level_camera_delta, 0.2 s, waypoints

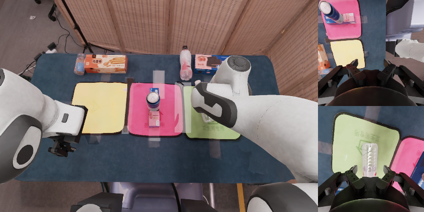R 239 756 297, -1 100 0, -98 0 -21, 85. L -269 546 101, -1 100 -5, -9 -5 -99, 85. Camera 842, 0 94 34, 100 0 0

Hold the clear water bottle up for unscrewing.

R500550508500500500501
